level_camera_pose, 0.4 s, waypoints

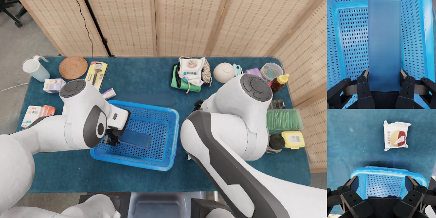R 109 626 177, -22 97 3, -4 2 -100, 85. L -179 714 167, 16 98 -14, -25 -10 -96, 46. Camera 839, 0 93 37, 100 0 0
R527657294478597503496502400085 L455678292516598486475490404046

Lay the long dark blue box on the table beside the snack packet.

R516647298466594502496500400085 L471665297516598488488490401006
